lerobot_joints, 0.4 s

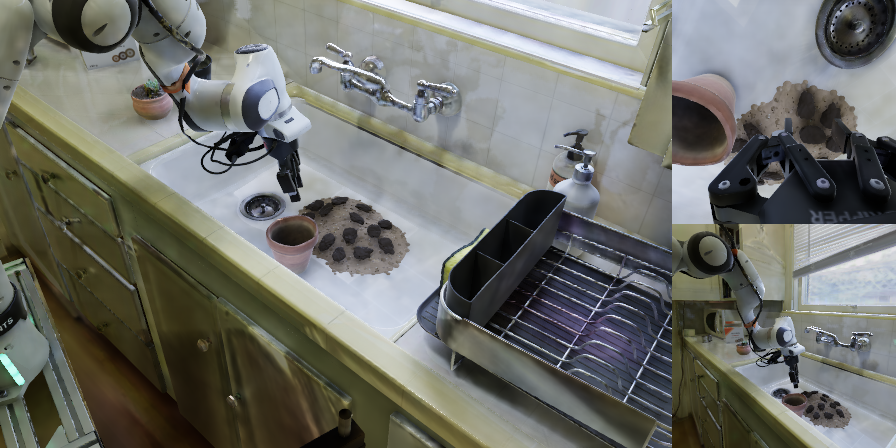R joints 12 37 2 -109 -24 153 71, 643 143 97, 17 -12 -98, 61 80 1, 46. Camera 91 -843 918, 43 64 -63, 83 -56 0
{"j1.pos": 11.7, "j2.pos": 36.8, "j3.pos": 2.0, "j4.pos": -108.8, "j5.pos": -23.7, "j6.pos": 153.1, "j7.pos": 71.3, "grip.pos": 54}

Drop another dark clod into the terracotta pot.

{"j1.pos": 11.7, "j2.pos": 40.1, "j3.pos": 1.5, "j4.pos": -106.9, "j5.pos": -24.1, "j6.pos": 154.8, "j7.pos": 71.4, "grip.pos": 54}
